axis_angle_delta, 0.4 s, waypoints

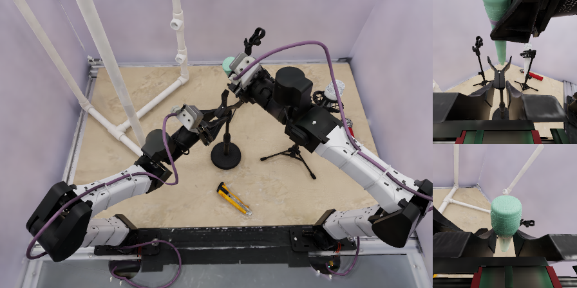R 341 -37 394, 79 60 -11, 56 -64 52, 36. L 289 10 289, 61 -75 23, -78 -63 1, 26. Camera -176 29 964, 48 -1 -88, -2 -100 0

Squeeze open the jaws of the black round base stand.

right position: -0.6 0.9 -0.7; rotation: 0.10 -0.99 -0.13 0.7; gripper: 0.0
left position: 0.0 0.0 0.0; rotation: 0.44 -0.47 -0.76 0.3; gripper: 0.0
